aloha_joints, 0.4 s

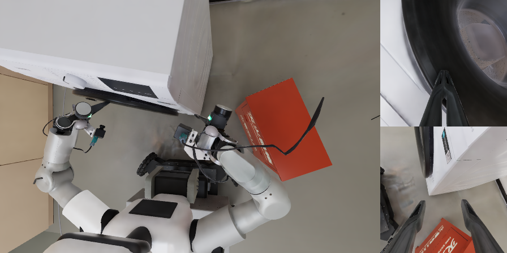R joints -91 -61 63 -11 93 24 65, 320 -123 767, 42 58 -70, 90 -37 23, 41. L joints -80 63 -71 10 42 -33 -42, 381 205 694, 56 -49 -66, -24 67 -70, 0. Camera 310 -192 1236, 0 16 -99, 3 -99 -16
[-1.399, 1.105, -1.234, 0.181, 0.739, -0.571, -0.740, 0.00, -1.582, -1.071, 1.094, -0.184, 1.623, 0.411, 1.128, 0.99]

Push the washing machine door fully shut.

[-1.439, 1.109, -1.293, 0.181, 0.705, -0.554, -0.723, 0.00, -1.582, -1.071, 1.094, -0.184, 1.623, 0.411, 1.128, 0.99]
